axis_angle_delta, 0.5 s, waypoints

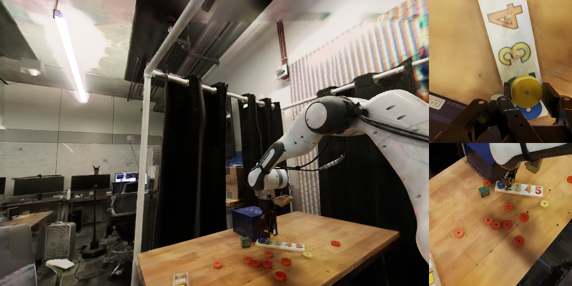R 634 -79 54, 0 0 -100, -43 90 0, 35. Camera -84 503 379, 90 -40 14, -40 -92 -5

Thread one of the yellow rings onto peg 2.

position: 0.2 0.0 -0.7; rotation: 0.45 -0.24 0.86 0.2; gripper: 0.0
